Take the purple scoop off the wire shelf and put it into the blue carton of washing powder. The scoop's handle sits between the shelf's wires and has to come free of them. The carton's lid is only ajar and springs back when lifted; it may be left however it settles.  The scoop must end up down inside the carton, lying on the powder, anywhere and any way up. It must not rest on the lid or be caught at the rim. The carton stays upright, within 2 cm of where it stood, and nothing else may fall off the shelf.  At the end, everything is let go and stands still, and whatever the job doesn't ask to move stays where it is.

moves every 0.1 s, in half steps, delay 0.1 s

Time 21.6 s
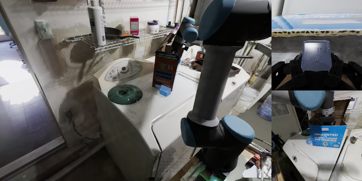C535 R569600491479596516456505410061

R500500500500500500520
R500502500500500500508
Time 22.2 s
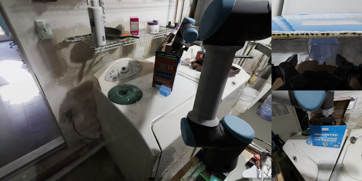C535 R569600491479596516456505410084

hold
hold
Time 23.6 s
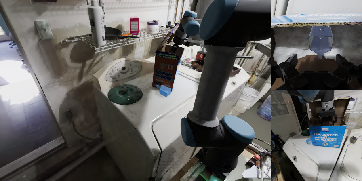C535 R569590490479596516456506410084

R505462497
R505460497506502499500
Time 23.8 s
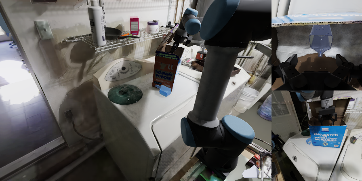C535 R569587490479596518456507411084

R507460496506502501500
R507462494509502502500
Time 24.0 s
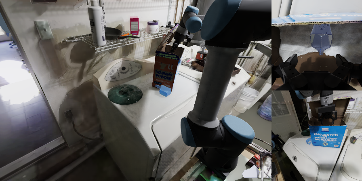C535 R570584490480596519455508411084

R509464494511502502500
R508464492511504502500
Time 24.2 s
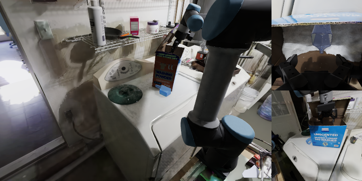C535 R570581489479595522455510411084

R509464494511504502500
R505474495506502501500
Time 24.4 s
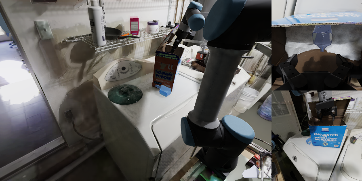C535 R571578489479595525454513412084

R501488498
R501496498
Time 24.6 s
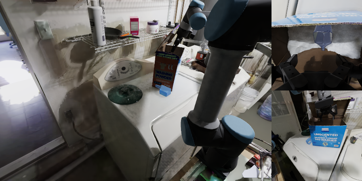C535 R572576489479594527453514413084

hold
hold
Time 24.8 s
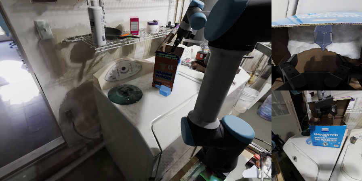C535 R572576488479594527453514413084

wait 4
R521490491503502505500
R570464463511506514500
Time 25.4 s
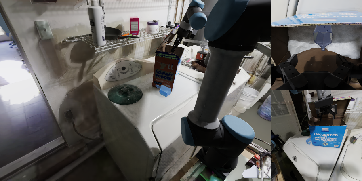C535 R572575488479594527453515413084

R621436429522510524500
R640422406531510528500
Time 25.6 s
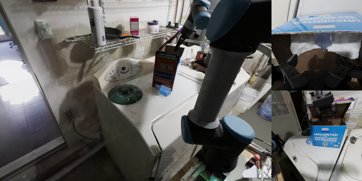C535 R579572484475592531451515414084

R622430408534510523500
R581452432528508514500
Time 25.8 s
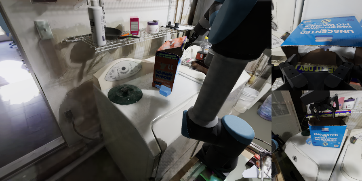C535 R592565476468585541446520418084

R537480467513504505500
R508496492
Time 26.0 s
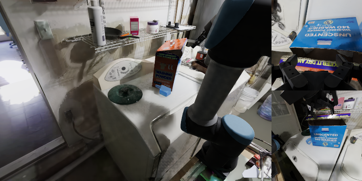C535 R599561470466580549443524421084

hold
hold
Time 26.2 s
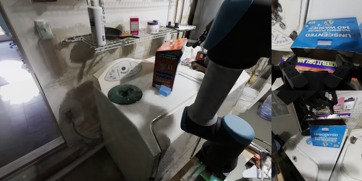C535 R599560469466580550443525421084

hold
hold
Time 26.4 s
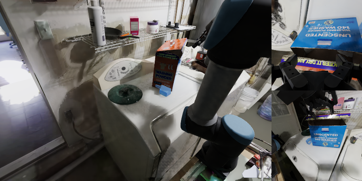C535 R599560469466580550443525421084

hold
hold
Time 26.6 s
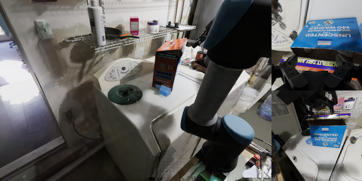C535 R599560469466580550443525421084

hold
hold
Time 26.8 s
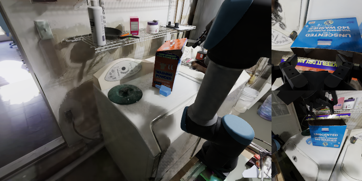C535 R599560469466580549443525421084

hold
hold
